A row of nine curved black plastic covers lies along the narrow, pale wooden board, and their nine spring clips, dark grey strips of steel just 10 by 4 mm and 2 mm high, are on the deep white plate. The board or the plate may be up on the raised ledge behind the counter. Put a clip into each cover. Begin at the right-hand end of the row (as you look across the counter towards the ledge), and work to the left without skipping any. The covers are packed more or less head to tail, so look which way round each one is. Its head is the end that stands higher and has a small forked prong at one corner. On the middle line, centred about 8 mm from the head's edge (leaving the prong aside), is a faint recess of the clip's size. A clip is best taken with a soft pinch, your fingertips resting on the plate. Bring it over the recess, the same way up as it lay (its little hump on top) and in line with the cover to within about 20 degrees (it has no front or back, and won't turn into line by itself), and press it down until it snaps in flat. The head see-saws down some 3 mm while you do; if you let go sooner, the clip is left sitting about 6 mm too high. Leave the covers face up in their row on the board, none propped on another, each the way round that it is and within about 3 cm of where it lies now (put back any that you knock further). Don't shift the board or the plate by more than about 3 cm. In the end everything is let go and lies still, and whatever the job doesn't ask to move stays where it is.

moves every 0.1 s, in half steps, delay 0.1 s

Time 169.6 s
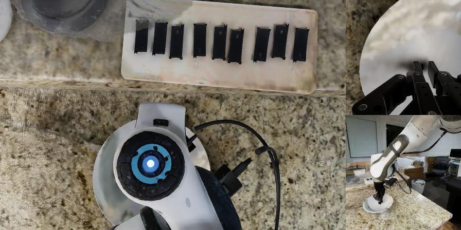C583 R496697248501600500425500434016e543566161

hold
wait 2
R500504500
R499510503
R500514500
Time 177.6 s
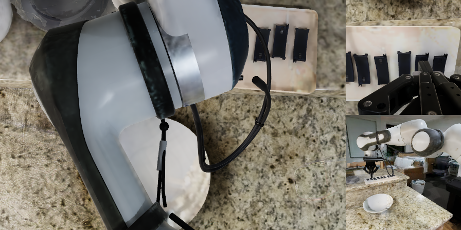C583 R495661295500600501400500506002e536595181

hold
R498506497
R500508493
R499508496
hold
R499500506
R498500508
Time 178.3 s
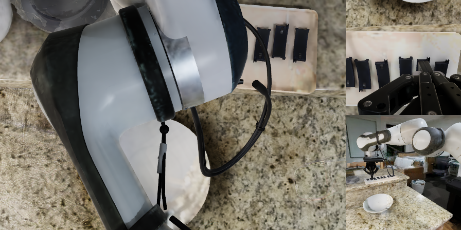C583 R496662293501600499400501506002e536594180

R497500509
R497502509
R497502507
R498502504
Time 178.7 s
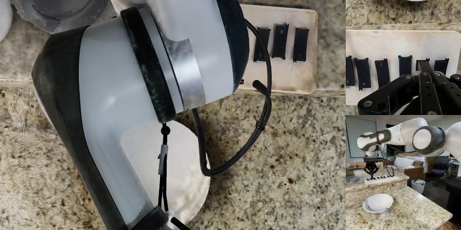C583 R495662294500600501400500506002e536593180

hold
hold
R500504500
R500510500
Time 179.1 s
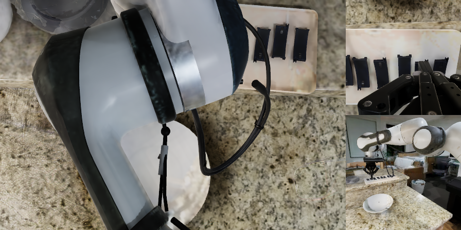C583 R495663294500600501400500506002e536593180

R500514500
R500514500
R500514500
R501512502
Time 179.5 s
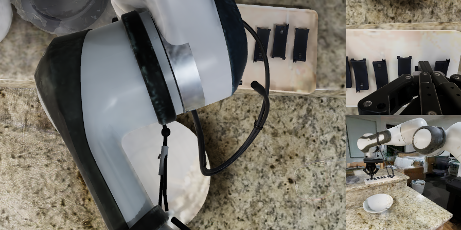C583 R495664294500600501400500506002e536593180

R500512500
R500512500
R502512499
R501512497
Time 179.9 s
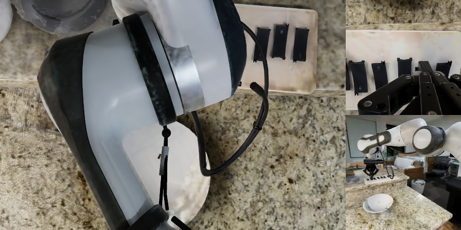C583 R495666294500600501400500506002e536593180

R502512496
R503516493
R503518493
R500500500500500500498
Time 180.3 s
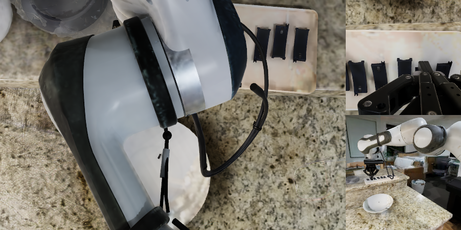C583 R495666294500600502400500506002e537592180

hold
hold
hold
R500492500
R500482500
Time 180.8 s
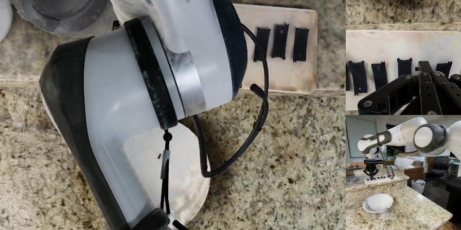C583 R495666294500600502400499506002e537591179

R500474500
R500468500
R502468499
R501470497
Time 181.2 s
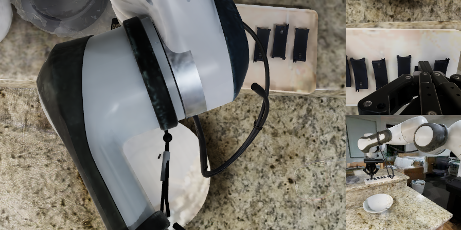C583 R495663294499600503400499506002e537590179

R502478503
R501486509
R501494516
R500504522
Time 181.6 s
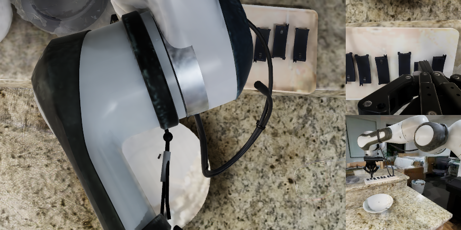C583 R495660294499600503400499506002e537590179

R497514521
R495518518
R495516513
R496510508
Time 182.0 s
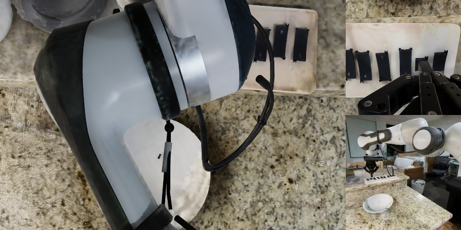C583 R496660296499600503400499506002e536593180

R494506506
R495502503
R495502503
R496500508
